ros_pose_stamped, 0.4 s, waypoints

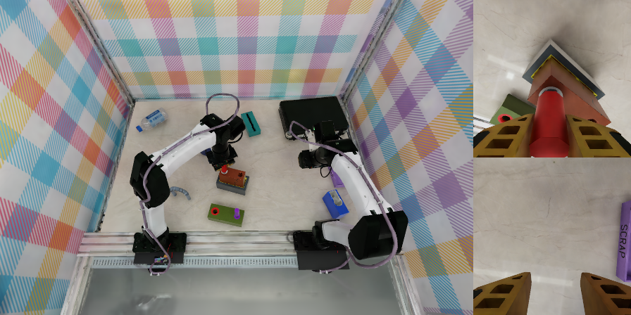R 269 -270 169, 37 4 -93, 12 -99 0, 39. L 255 59 161, -1 -2 -100, 42 -91 2, 23. Camera -172 1 967, 50 1 -87, -1 -100 -1
right_pose: {position: {x: 0.2691, y: -0.2703, z: 0.1687}, orientation: {x: -0.980, y: -0.061, z: -0.190, w: 0.011}}
right_gripper: {position: 0.0390}
left_pose: {position: {x: 0.2550, y: 0.0592, z: 0.1611}, orientation: {x: 0.977, y: 0.213, z: -0.009, w: 0.011}}
left_gripper: {position: 0.0234}

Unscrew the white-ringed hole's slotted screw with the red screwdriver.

right_pose: {position: {x: 0.2693, y: -0.2702, z: 0.1688}, orientation: {x: -0.980, y: -0.062, z: -0.190, w: 0.012}}
right_gripper: {position: 0.0399}
left_pose: {position: {x: 0.2566, y: 0.0597, z: 0.1582}, orientation: {x: 0.830, y: 0.558, z: -0.013, w: -0.001}}
left_gripper: {position: 0.0000}
